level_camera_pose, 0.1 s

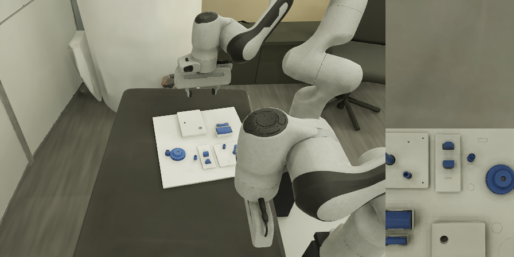R 35 678 868, -3 100 -3, -98 -3 -19, 78. L 136 615 345, 6 100 -2, -3 3 100, 77. Camera 919, 0 71 71, 100 0 0
R509669467497600497402497481078 L534654336506600498497503600077

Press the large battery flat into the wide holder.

R509673467500600500402500481078
